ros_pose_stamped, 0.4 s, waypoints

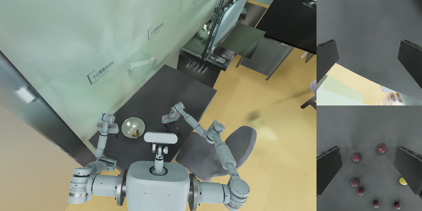R 637 -76 44, 15 6 -99, 36 -93 0, 77. L 443 415 110, -4 0 -100, 1 -100 0, 88. Camera -125 16 1444, 56 1 -83, 6 -100 3
right_pose: {position: {x: 0.6370, y: -0.0765, z: 0.0437}, orientation: {x: -0.980, y: -0.180, z: -0.078, w: 0.014}}
right_gripper: {position: 0.0773}
left_pose: {position: {x: 0.4427, y: 0.4148, z: 0.1103}, orientation: {x: 1.000, y: 0.006, z: -0.019, w: 0.001}}
left_gripper: {position: 0.0880}

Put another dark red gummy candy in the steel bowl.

right_pose: {position: {x: 0.6371, y: -0.0770, z: 0.0176}, orientation: {x: -0.980, y: -0.181, z: -0.077, w: 0.015}}
right_gripper: {position: 0.0718}
left_pose: {position: {x: 0.4427, y: 0.4147, z: 0.1102}, orientation: {x: 1.000, y: 0.006, z: -0.019, w: 0.001}}
left_gripper: {position: 0.0869}
